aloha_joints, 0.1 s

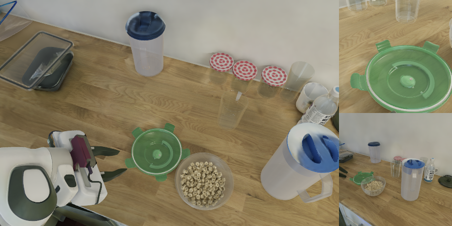R joints -28 -48 83 -147 0 136 137, 371 256 90, 53 -48 -70, -68 -74 0, 56. Camera 144 13 806, 51 19 -84, 35 -94 0
[-0.491, -0.845, 1.447, -2.563, 0.002, 2.367, 2.399, 0.64]

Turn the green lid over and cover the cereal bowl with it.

[-0.553, -0.876, 1.535, -2.509, 0.000, 2.340, 2.450, 0.65]
